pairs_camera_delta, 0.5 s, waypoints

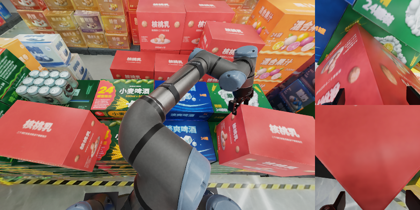R 711 263 511, -39 29 87, 81 -34 47, 87. L 438 26 653, 34 73 60, 82 -54 19, 87. Camera 1671, 2 -56 -83

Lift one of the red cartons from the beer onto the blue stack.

R: position x=-3 y=+3 z=+10 rotation rx=+0.1 ry=+0.0 rz=+0.0 grip=+1 | L: position x=+2 y=+8 z=+6
